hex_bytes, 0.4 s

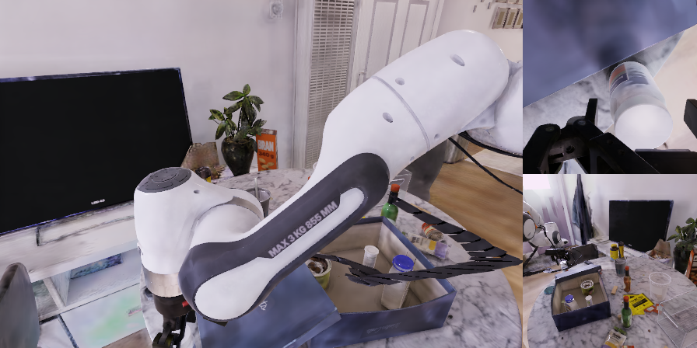R -158 501 315, -8 100 1, -12 0 -99, 78. Camera 583, -1 44 90, 100 2 0

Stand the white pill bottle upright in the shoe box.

8008018218008008001E4
